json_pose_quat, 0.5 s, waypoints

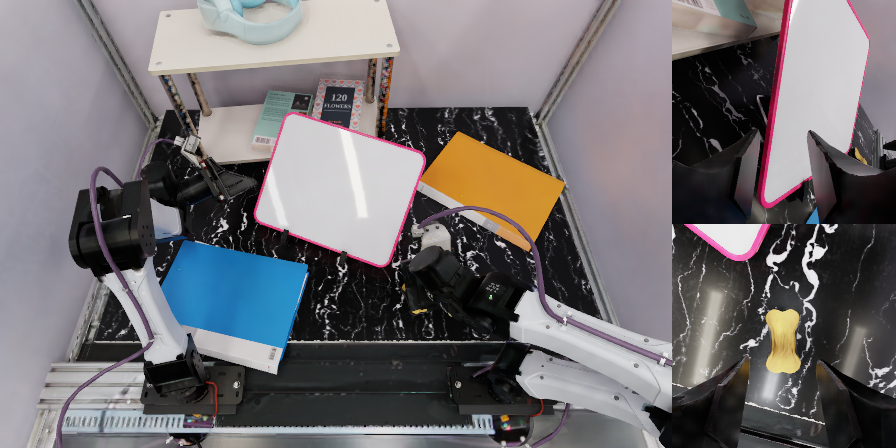R 178 -154 91, 62 18 -76, 28 -96 0, 55. L 435 229 113, 58 -81 -5, -52 -42 74, 40. Camera -120 10 854, 51 1 -86, 0 -100 -1
{"right": {"position": [0.178, -0.154, 0.091], "rotation": [0.049, -0.929, -0.131, -0.341], "gripper": 0.055}, "left": {"position": [0.435, 0.229, 0.113], "rotation": [0.538, 0.723, -0.039, 0.432], "gripper": 0.040}}

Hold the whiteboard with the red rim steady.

{"right": {"position": [0.176, -0.155, 0.093], "rotation": [0.046, -0.931, -0.132, -0.337], "gripper": 0.056}, "left": {"rotation": [0.539, 0.721, -0.039, 0.433]}}
